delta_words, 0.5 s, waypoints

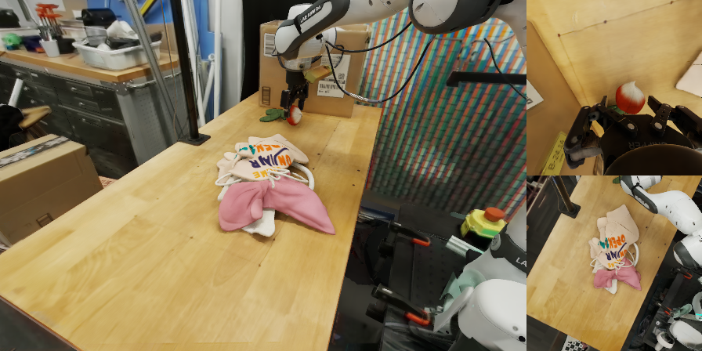R 120 366 939, 0 100 1, -66 1 -75, 84. Camera 406, 1 57 82, 100 -2 0

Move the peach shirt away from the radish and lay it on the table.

R left 8 up 98 near 18 tipnear 1 cw 9 close 7
